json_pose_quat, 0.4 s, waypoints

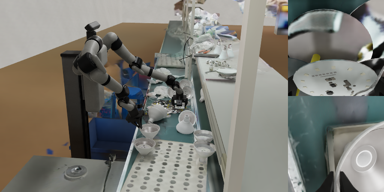R 307 -223 123, 35 12 -93, 93 -18 33, 6. L 548 351 25, 4 19 -98, -100 5 -4, 76. Camera 482 -1755 879, -9 93 -34, 100 10 0
{"right": {"position": [0.307, -0.223, 0.123], "rotation": [0.071, 0.748, 0.636, 0.175], "gripper": 0.006}, "left": {"position": [0.548, 0.351, 0.025], "rotation": [0.082, -0.688, 0.719, 0.053], "gripper": 0.076}}

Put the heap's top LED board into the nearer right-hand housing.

{"right": {"rotation": [0.072, 0.748, 0.636, 0.174], "gripper": 0.000}, "left": {"position": [0.542, 0.352, 0.041], "rotation": [0.095, -0.692, 0.714, 0.049], "gripper": 0.071}}
